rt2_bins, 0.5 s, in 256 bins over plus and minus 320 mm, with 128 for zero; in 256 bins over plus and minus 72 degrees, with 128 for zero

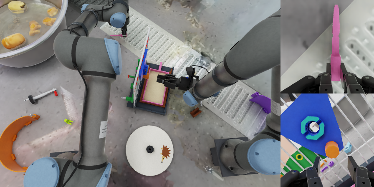R 425 -75 139, 30 96 -1, 73 -23 -64, 47. L 815 100 34, 0 1 -100, 100 1 0, 16. Camera 43 84 973, 34 -6 -94, -8 -100 3

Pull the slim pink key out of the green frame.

0 128 128 128 128 128 128 118 128 128 125 128 128 128 255
